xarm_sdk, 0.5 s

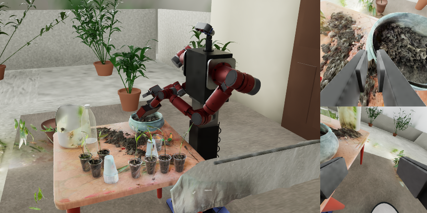R 294 -437 136, 93 0 -36, 11 -95 29, 78. L 441 -67 139, 30 -62 -73, -89 -45 1, 13. Camera 945 1678 879, -32 -88 -34, -94 34 0
right.set_servo_cartesian([293.6, -436.9, 136.5, 140.6, -62.6, 42.8])
right.set_gripper_position(848)
left.set_servo_cartesian([441.1, -67.0, 138.8, 179.0, -43.2, -62.8])
left.set_gripper_position(142)

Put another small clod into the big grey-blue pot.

right.set_gripper_position(847)
left.set_servo_cartesian([409.8, -133.5, 93.9, 180.3, -46.2, -72.2])
left.set_gripper_position(0)
